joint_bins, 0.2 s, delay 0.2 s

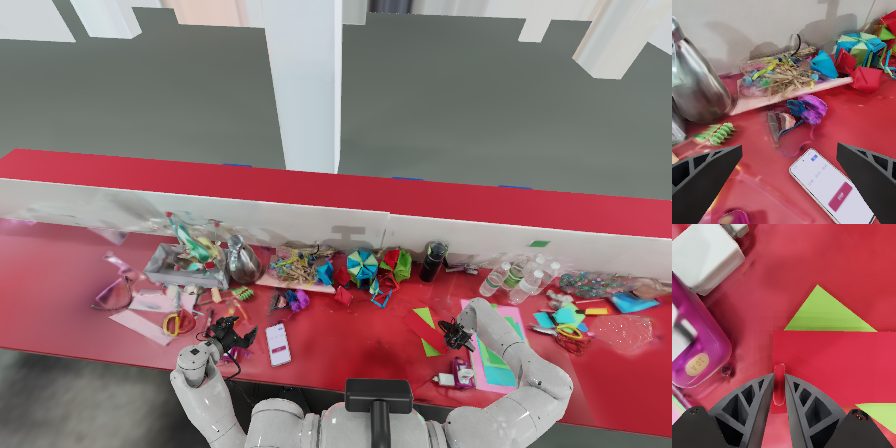R joints -28 -27 -2 -72 -12 -33 62, 382 -382 42, -12 12 -98, 72 69 0, 9. L joints 104 -72 -141 -113 15 36 -82, 360 421 225, 76 -29 -58, -38 -92 -3, 90. Camera -61 77 1279, 66 2 -75, 4 -100 1

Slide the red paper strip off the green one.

132 130 129 124 132 130 135 9 128 128 128 128 128 128 128 255
